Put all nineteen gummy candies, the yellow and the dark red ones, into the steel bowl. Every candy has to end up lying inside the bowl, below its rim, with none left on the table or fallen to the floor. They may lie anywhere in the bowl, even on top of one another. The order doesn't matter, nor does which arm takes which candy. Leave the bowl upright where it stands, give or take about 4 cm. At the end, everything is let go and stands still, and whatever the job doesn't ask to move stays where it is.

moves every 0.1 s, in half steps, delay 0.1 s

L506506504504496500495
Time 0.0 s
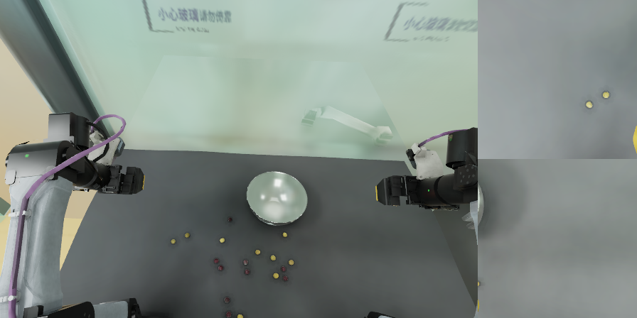C550 R600631338500587549600501498093 L424633346504588547600498495093

L513512509506494502495
L530546506504496502492
L546572501502500504492
L554600495496504504492
L554614499490506505492
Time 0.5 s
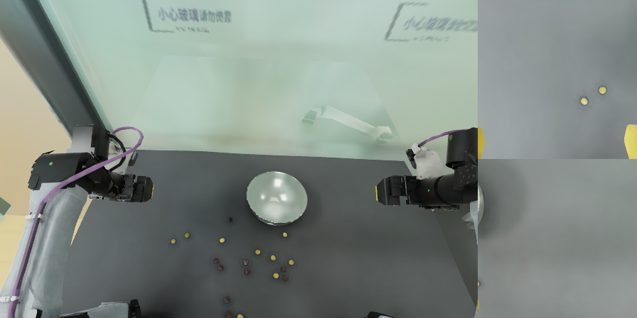C550 R600631338500587549600501498093 L430645345505591542600498493081

L550622505488508505492
L549626509488510505492
L547630515490508505492
L547636521490508503492
L539634516494504502492
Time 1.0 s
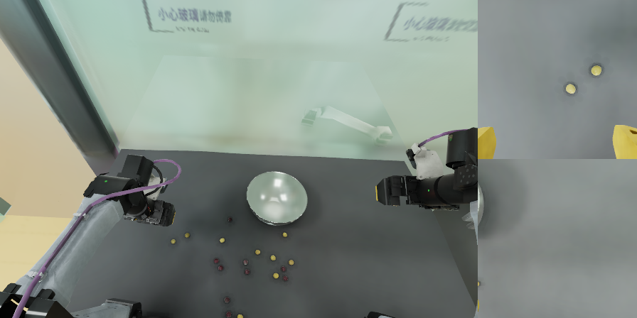C550 R600631338500587549600501498093 L441672342506596527598499483066

L533630512498502502492
L518598499498500502492
L510572491496500502492
L502536498500498502492
L502518500500498502492
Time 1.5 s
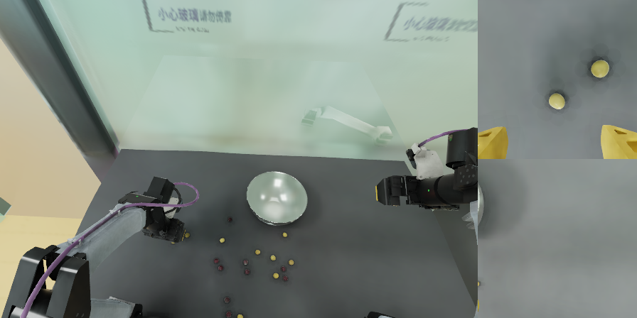C550 R600631338500587549600501498093 L445694340505598519598499479051

L500508502500498502492
L500508498498498502492
L500508496498498502492
L500508496498498502492
L500506496498498502492
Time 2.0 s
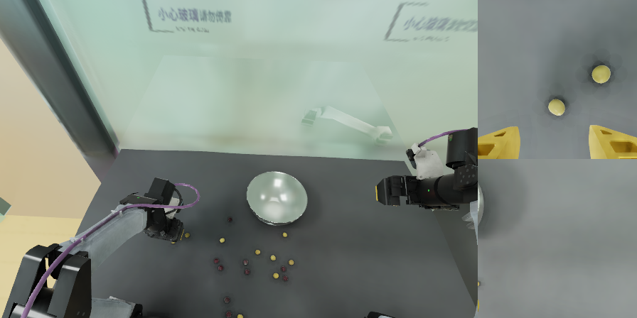C550 R600631338500587549600501498093 L445695341505598520598499480036

L500506494498500502492
L500504496498500500492
L498502496498500500495
hold
hold
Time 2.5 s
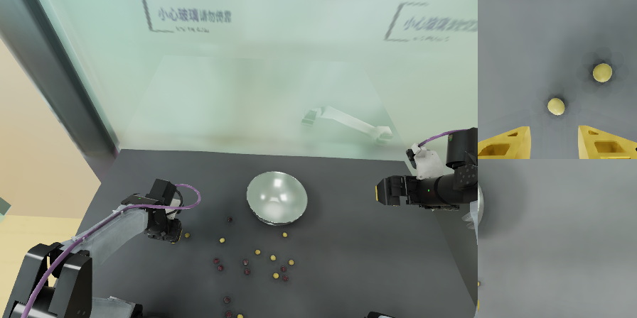C550 R600631338500587549600501498093 L445696340504598519598500480025

hold
R490500499502508500495 L500506504502500498500
R478502495502516500495 L502514508504500498500
R437514489504512500492 L504528508
R403522481508508500492 L505536510
R374536473510494499492 L504540506
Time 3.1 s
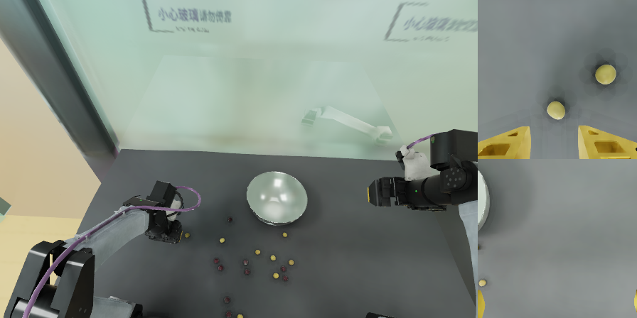C550 R592634338499588547600502499084 L445699340504598519598500480025

R368544475510488501492 L502540506
R369556479510482501492 L502530504504500498500
R367564485508478504492 L502520506
R365570485508472504492 L505512510
R363568487510468505492 L504512508
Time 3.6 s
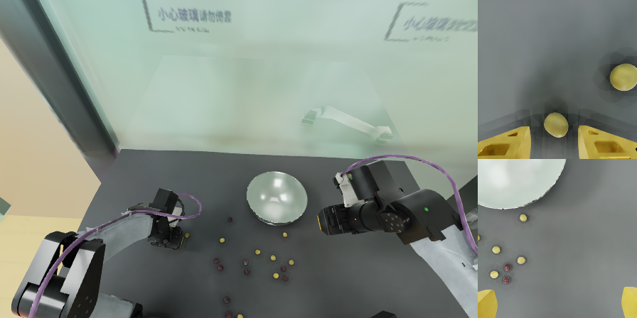C550 R561649329489590543597501523069 L445706339504598518598500480025

R361572490510468505492 L502512504502500498500
R359578492508466506492 L502512502
R359588492506470506492 L502508502500500500500
R359590492504470506492 L502506502
R363594489506476508492 L502506502
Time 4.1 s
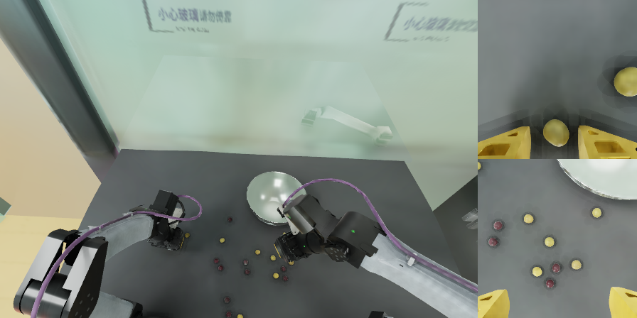C550 R533668322477591536586502551054 L445708339504598519598500480025

R365596491507480510492 L502506502
R381604486504488508492 L502506500500500500495
R393604488504496506492 L502506500498500500495
R433588490502500500492 L502502496496500500492
R469572492502502496492 L499500490494500500492
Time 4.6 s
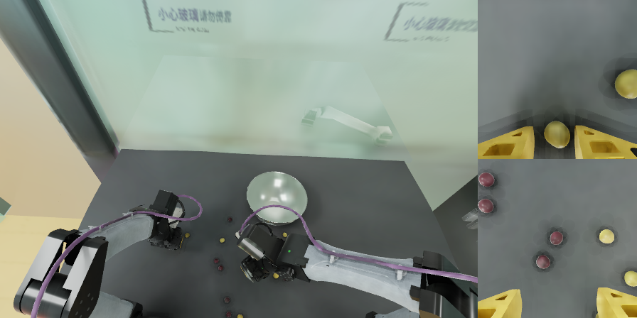C550 R511691316473592529576502564039 L445708339504598519598500481019

R492538500504506498492 L499488482490498501492
R498516504504506498492 L499476476488496503494
R498506506504506500492 L519446481486496503495
R500504504504504498495 L537418488486496505495
R502506504 L542382508494500502495
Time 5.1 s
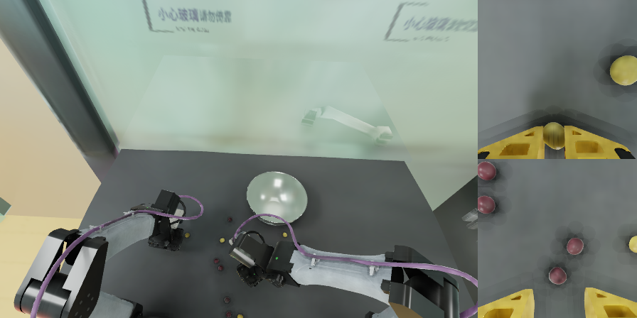C550 R508697315474592529576502564025 L447706337503599514598500481008

R504506504 L533366512500500500495
R502506502 L515384511504498500495
R502504502 L509406510508500498506
L502440500
L498458496
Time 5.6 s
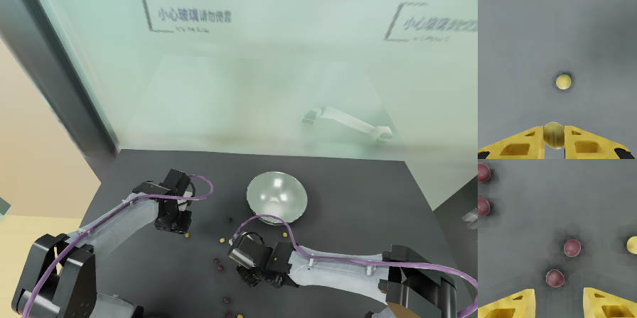C550 R508698316475592530577500563024 L454689343504598517598499480007

L498464496
L500464500
L500464502506500500500
L500464504508500500500
L500468504508500500500
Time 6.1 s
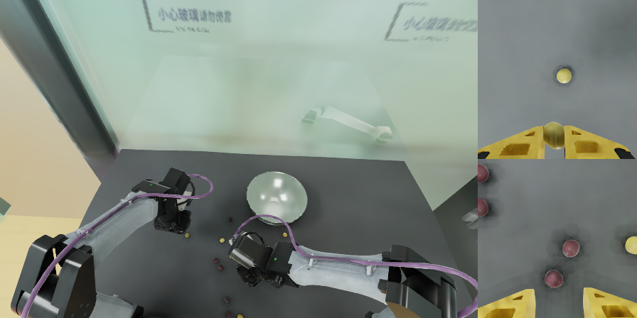C550 R508698316475592531578500563024 L454687342504599516598499480007

L500480500
L498494498
hold
hold
hold
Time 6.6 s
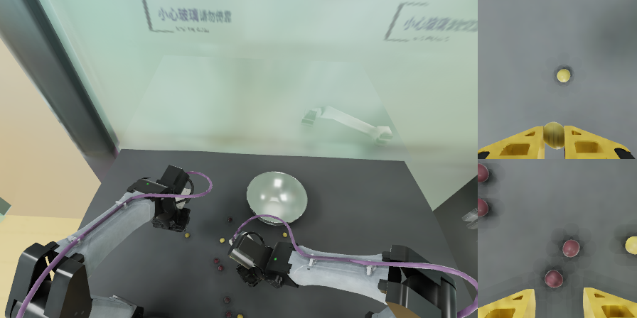C550 R508698316475592531578500563024 L454684342504598519598500480007

hold
R492508500500500504500 L516500507500496500500
R484518503502500508500 L531498514500494500500
R486534501502500506500 L574488532502500498500
R492548494 L607484548504506498500
R498540494 L633478559508518496500
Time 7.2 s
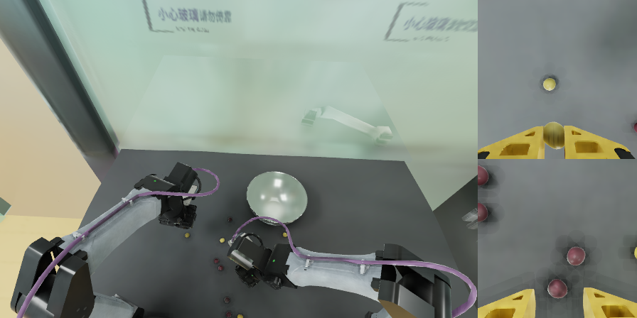C550 R507701316474592531577500563024 L461681345505598521598499479007

R500528496500500502500 L644472562514526493500
R498516500 L648470566518532493500
R496514500 L652474568522536491500
R502516498 L656490574524538491500
R504516498498502498500 L660502577526540491500
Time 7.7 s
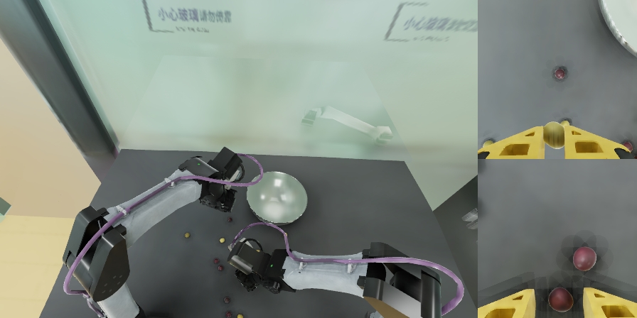C550 R507707316474591531577501564024 L491673357516594529592497460007

R504510498 L663526581528538490500
R504508498 L665544583527536488500
R502506498 L655582580524528491500
R502506498 L648610578522522493500
R504506498500500498495 L626634565516514495500
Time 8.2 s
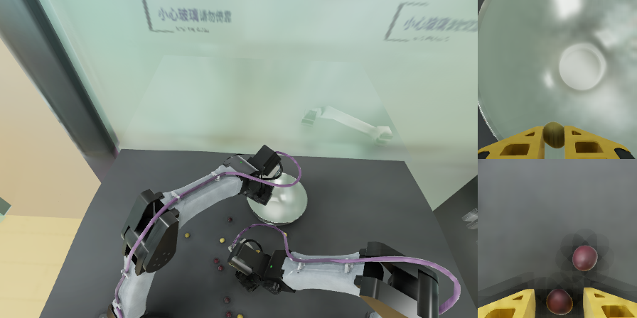C550 R508708315474592531577500563024 L521680369527589536582498442007

R504506496500500498495 L607644554510508495500
R508504494498500496492 L574614540508504496500
R512502493498500496492 L552582533508502496500
R524488491496498492492 L531544524508502496514
R535476486493496490494 L523522521506500496514
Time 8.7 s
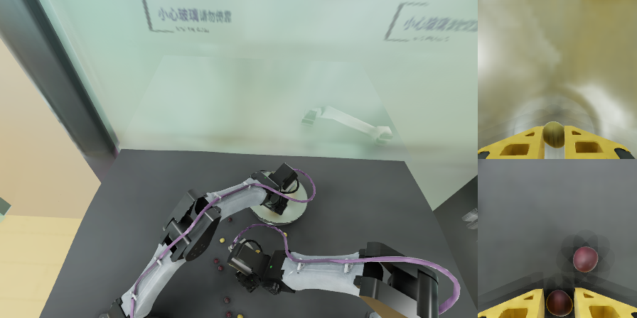C550 R507708315474591531578500563012 L535703375526590535579501439010

R579452480493492488495 L508496506502500498512
R617426476491490488495 L494480492498502500500
R649412476491488490495 L474452463494500504500
R661414475492488492495 L461414442494500504500
R659424473492488492506 L449378419494500504500
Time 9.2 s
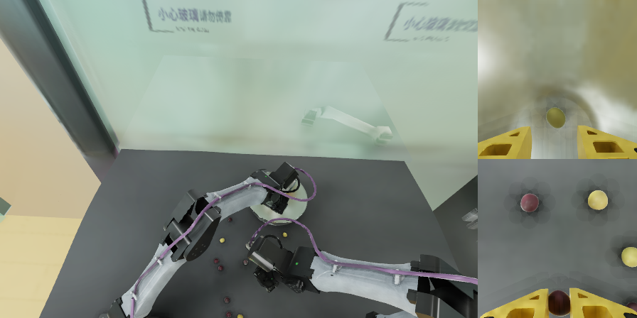C550 R523697314476592530577499563007 L534700374525591534579501439023

R651432470492490492500 L443362405494500504500
R605440480496492496500 L434380391490500507500
R563446489498496502500 L423410380485498513500
R529470486496492500500 L417444370483498515500
R513478489496492500500 L412460365481498517500
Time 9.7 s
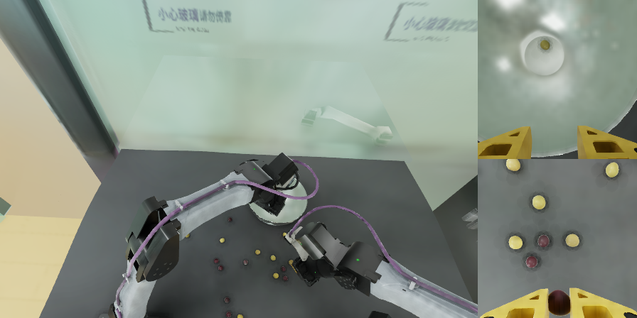C550 R544684315477592533580499561008 L525672355526591532578499438023

R504476492498492502500 L410478361481498515500
R500474494500494504500 L414486362483496513500
R498474496502494506500 L416508362485496511500
R498476496502494506500 L420524364485496511500
R498478498502496506500 L429550372486494509500
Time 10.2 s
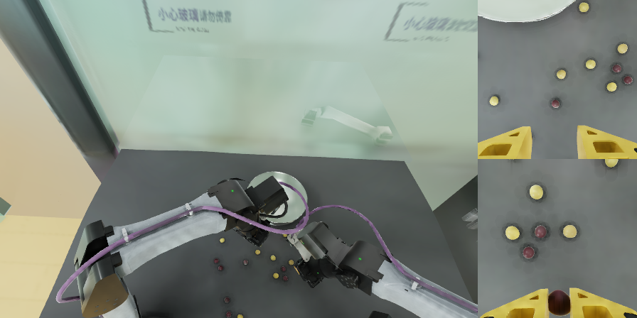C550 R546684314477592531578499562008 L510665327521595523577498437023

R500484498 L435566379488494505500
R500494498 L448592393492496500500
L467604410496496494500
L484618435498498492500
L494626456500498492500
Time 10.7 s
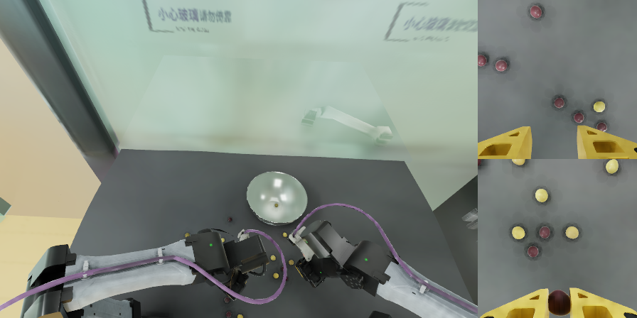C550 R545682313475592531577500563008 L496680301514598515576499435023

L493606476500498496500
L489582489500500500500
L500548498
L502532502
L502526502
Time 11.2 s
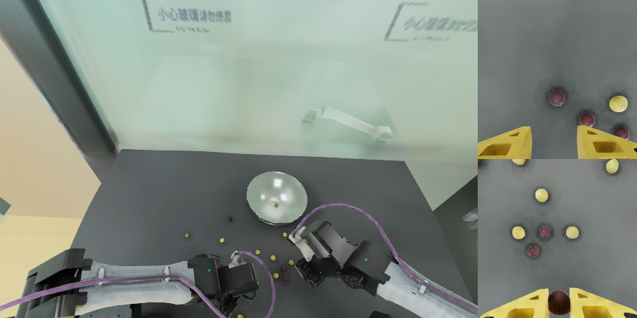C550 R545682313475592531577500563008 L492695296513598514576499435023

L498524500
L496526500
L494526500
L494522498
L496512500
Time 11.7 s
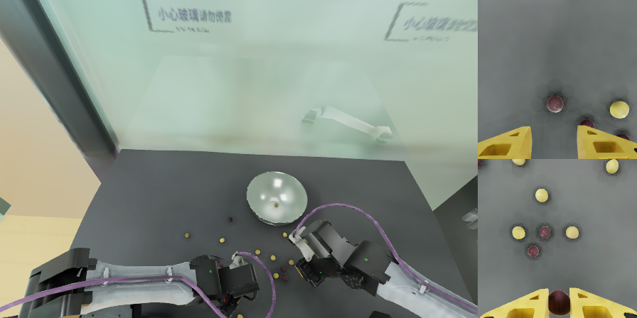C550 R545681313475592531577500563008 L492697296513598514576499435023

hold
hold
hold
hold
hold
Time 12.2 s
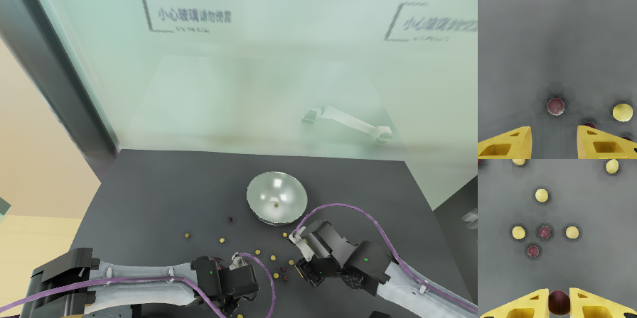C550 R545681313475592531577500563008 L492698296513598514576499435023

R497494512498498500500 L506510502502498498500
R495486524498496498500 L516520503504498494500
R488472565494504496500 L516536501502498494500
R479466597490510493500 L514544499
R475478628483522491500 L510540499502498496500
R475494636479530489500 L508532500500500498500
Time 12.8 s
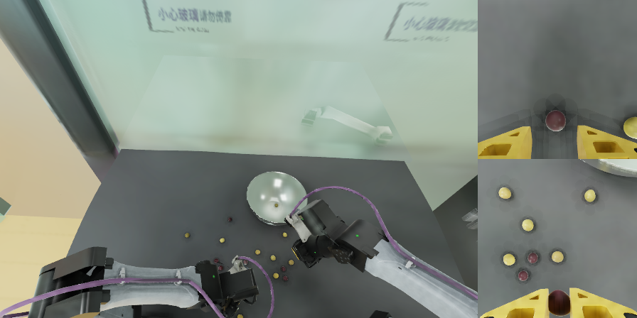C550 R543676326478592531582500557008 L492704296513598514576500435023

R474524640477530489500 L508520500
R474546640477532489500 L504514500500500498500
R473580638482528493500 L502508500
R473602638488522495500 L500504500
R480622613492512496500 L500504500
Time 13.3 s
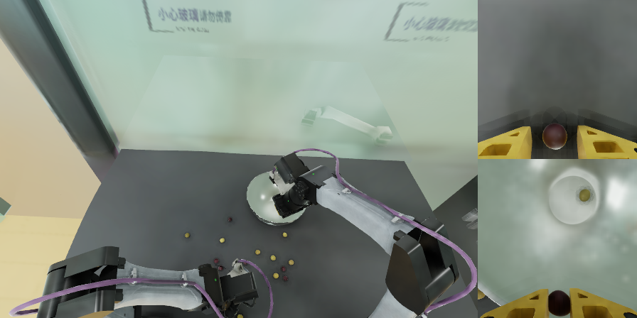C550 R536682358487596526591501542007 L492708296513598515576500435023

R480626603496506498500 L500504500
R488602569 L500504498500500500495
R491576547498500500500 L498504498500500502495
R497544520498498500514 L494502496498500504492
R498530508496498498514 L490498495496500506492
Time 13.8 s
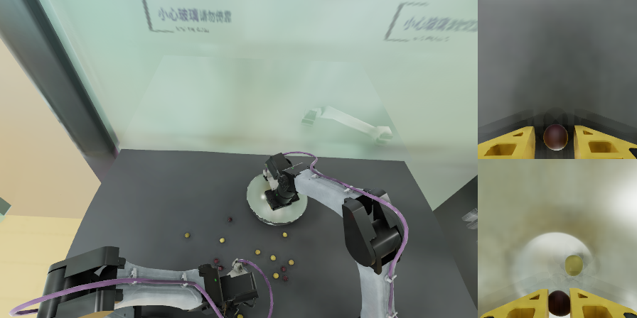C550 R534701372490597522593501537010 L492708296513598515576500435018

R505500484492500496512 L480484493497498510492
R510476465488502493500 L469470492495498514494
R514432435488512493500 L471430492495498512495
R517390411488524495500 L480392493497500510495
R518364383496548498500 L510382499500500494495
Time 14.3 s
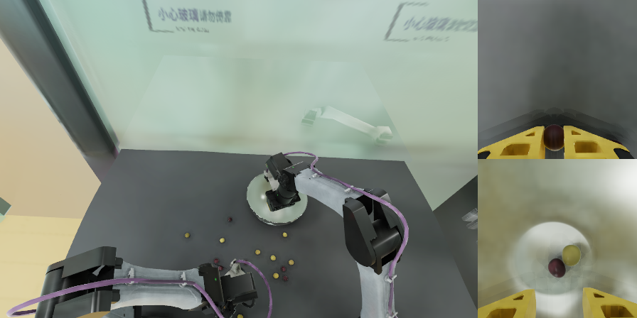C550 R535698369492598519594501534023 L489705295507599514576504435007

R518368361498568498500 L524396503501500488495
R519420337494584498500 L508438500500500494506
R521466327490594499500 L498464498
R517526331490588501500 L496474496
R509560343494580502500 L498474498
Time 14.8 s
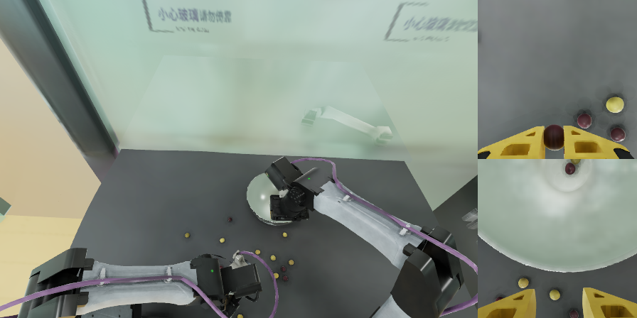C550 R533675343493596525600508498023 L493694296512598515576501435007

R509600377496554500500 L502472498
R503622414500534500500 L502472498
R511608453500518496500 L504474500
R519582473499508490500 L504482500
R510544493504504492500 L502494498
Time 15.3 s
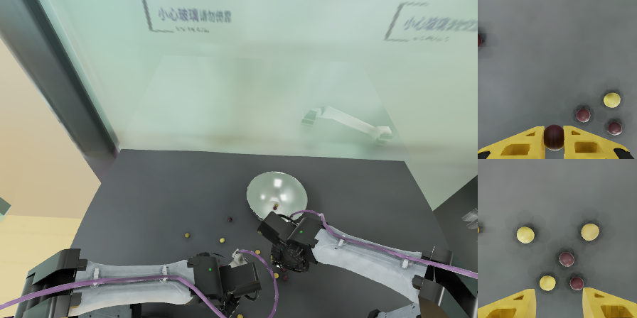C550 R536693318501598518597504475023 L493691296513598515576500435007

R508528498504502492500
R510524497501502490500
R516522495499502488500
R518524493497502488500
R518524491497500486500
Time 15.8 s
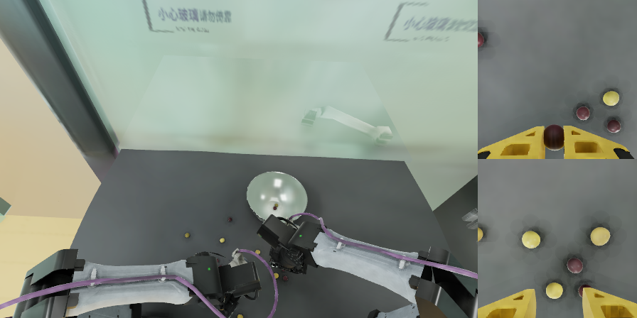C550 R534695319499598521596507474023 L492690296512598515576500435007

R516520491497500488500
R510510495500500492500
R508502498
R506500498
R504502496
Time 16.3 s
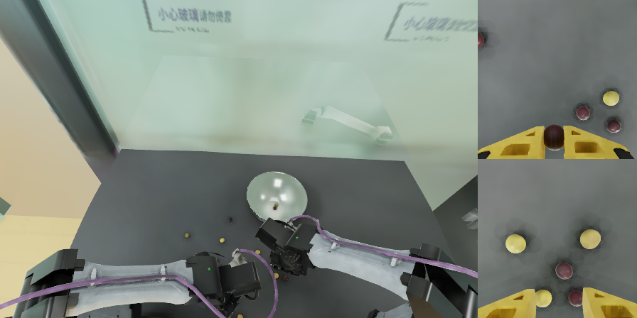C550 R536698318503598520597502474023 L492690296512598515576500435007

R504500496
R502500498
hold
R496512500500500502500
R490524505502500506500
R492540502
R488548505504500506500
R486542505502500506500
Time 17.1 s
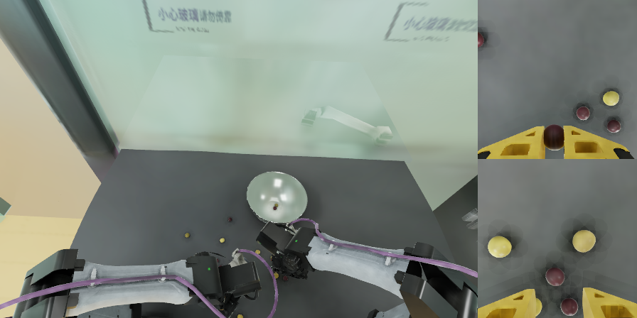C550 R538702317505598519597500474023 L492690296512598515576500435007

R486534507502500506500
R486522507504500506500
R488516505502500504500
R490510505
R492506504
